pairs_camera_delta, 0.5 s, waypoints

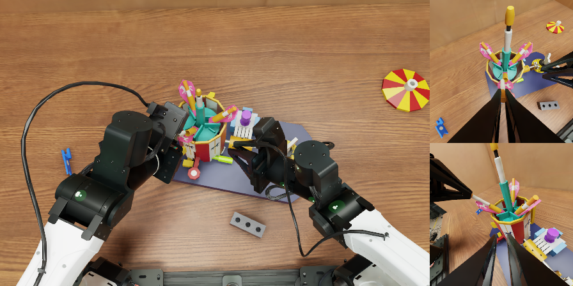R 42 14 737, -79 -36 50, 60 -61 52, 17. L -80 -8 693, 34 -36 87, 87 48 -15, 8. Camera 886, 0 -33 -94

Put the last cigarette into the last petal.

R: position x=+0 y=+0 z=+0 grip=-1 | L: position x=+5 y=+2 z=-2 rotation rx=+0.0 ry=+0.8 rz=+1.8 grip=-8
